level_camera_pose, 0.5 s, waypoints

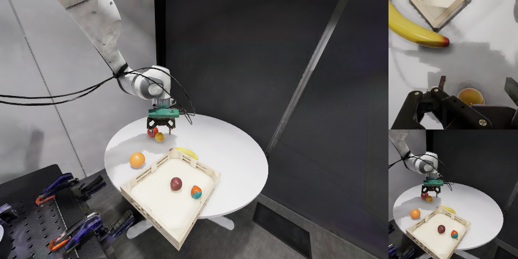R -144 379 606, 0 100 -1, -96 0 -26, 83. Camera 476, 5 47 88, 99 -11 0
R464595401500600499404500474083

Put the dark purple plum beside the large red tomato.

R488594348499600500406499467084
